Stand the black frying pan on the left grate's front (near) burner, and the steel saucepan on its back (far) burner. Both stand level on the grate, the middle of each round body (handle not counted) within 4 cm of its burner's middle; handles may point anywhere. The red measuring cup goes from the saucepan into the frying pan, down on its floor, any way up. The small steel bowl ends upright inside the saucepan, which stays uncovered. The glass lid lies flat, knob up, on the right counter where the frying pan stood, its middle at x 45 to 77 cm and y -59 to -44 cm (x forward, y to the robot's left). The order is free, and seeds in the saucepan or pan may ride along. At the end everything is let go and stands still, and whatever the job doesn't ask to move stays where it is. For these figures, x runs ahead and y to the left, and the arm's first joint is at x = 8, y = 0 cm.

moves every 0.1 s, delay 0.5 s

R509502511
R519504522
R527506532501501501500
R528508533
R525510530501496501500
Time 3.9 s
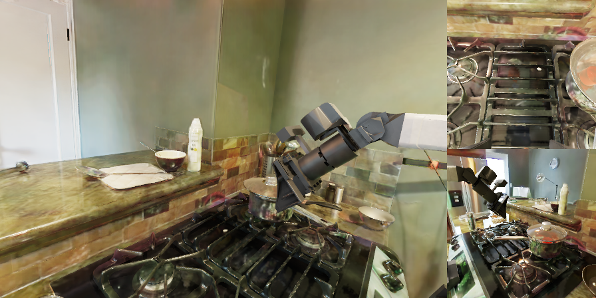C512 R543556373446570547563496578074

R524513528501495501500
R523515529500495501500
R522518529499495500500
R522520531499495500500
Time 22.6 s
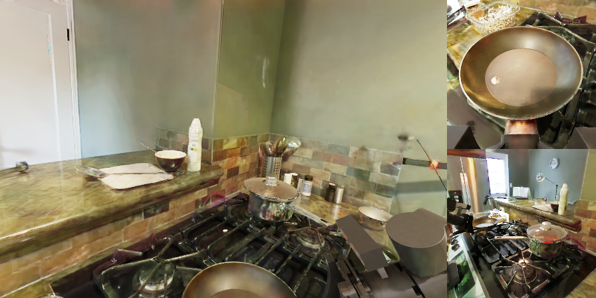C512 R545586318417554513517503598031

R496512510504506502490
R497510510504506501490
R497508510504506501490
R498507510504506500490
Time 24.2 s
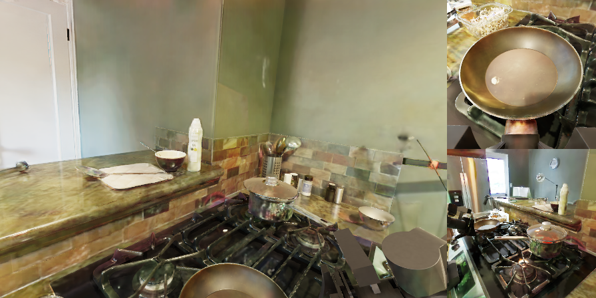C512 R542591320416550519523501597031

R503505500
R503505500
R503505500
R503504500
R503504500
R503504500
R503504500
R504504500501499498540
R504504500501499498540
R504504500500499498540
R503503500500499499520
R502502499
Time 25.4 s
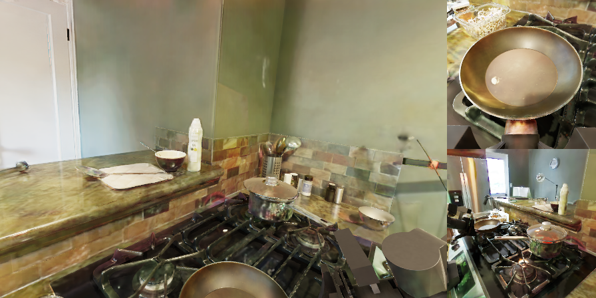C512 R542591321416550520524501597031

R501501498
R501502499
R503482499
R505462499
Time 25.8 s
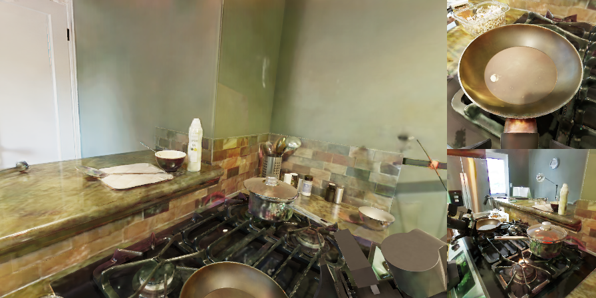C512 R543592321417551520524500597074

R505449504500502499500
R504445509500504501500
R507459520500508498500
R511472530500510495500
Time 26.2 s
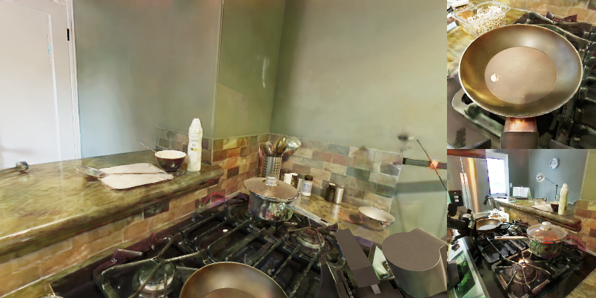C512 R543592321416551520523500597075

R511478537500512494500
R509479537500511495500
R507479536500509496500
R505481537500508497500
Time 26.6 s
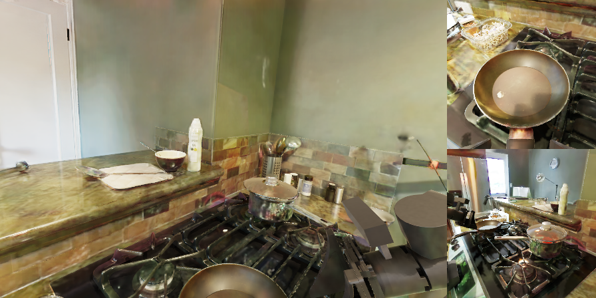C512 R543576321415549520524502597075

R503482537500508497500
R502482537500507498500
R500482537500506499500
R500482539500506500500
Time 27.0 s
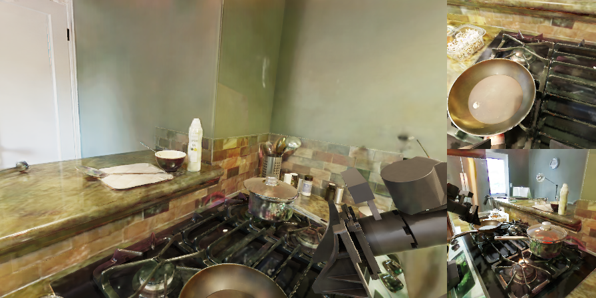C512 R547568334422553533540501592075

R499482540500505500500
R498483541500505500500
R497483541501505500500
R497484541501505501500
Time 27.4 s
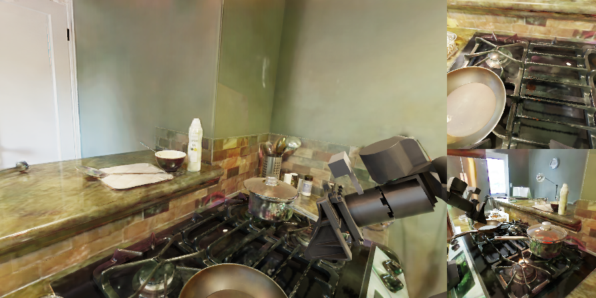C512 R549564347429556543552500585075

R497484543502505501500
R497483546502506502500
R496482547503506502500
R496481549503507503500
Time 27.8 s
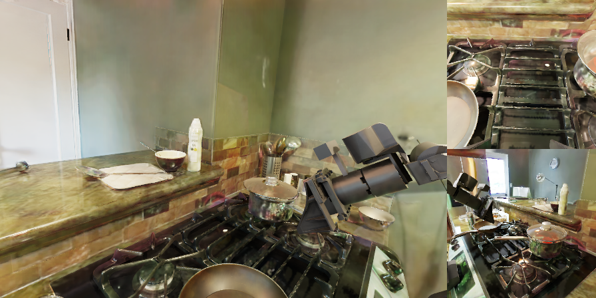C512 R551561361436559549561500579075

R495481550504507503500
R496480552504508503500
R496480552504509502500
R497480553504510502500
